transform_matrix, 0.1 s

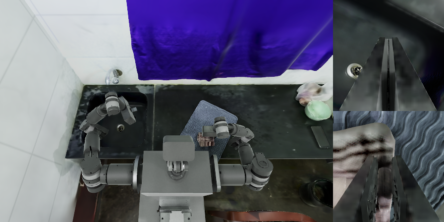R 278 -268 49, 4 -11 -99, -3 -99 11, 8. L 381 261 133, 7 -20 -98, -90 -43 2, 0. Camera -122 36 1208, 46 1 -89, 0 -100 -1
right matrix: 0.999 -0.029 0.041 0.278 -0.024 -0.994 -0.111 -0.268 0.044 0.110 -0.993 0.049; gripper: 0.008
left matrix: 0.425 -0.902 0.072 0.381 -0.880 -0.430 -0.200 0.261 0.212 0.021 -0.977 0.133; gripper: 0.000

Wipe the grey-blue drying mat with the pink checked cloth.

right matrix: 0.999 -0.027 0.036 0.273 -0.023 -0.994 -0.109 -0.258 0.039 0.108 -0.993 0.049; gripper: 0.000
left matrix: 0.378 -0.923 0.072 0.382 -0.898 -0.384 -0.213 0.253 0.224 0.016 -0.974 0.134
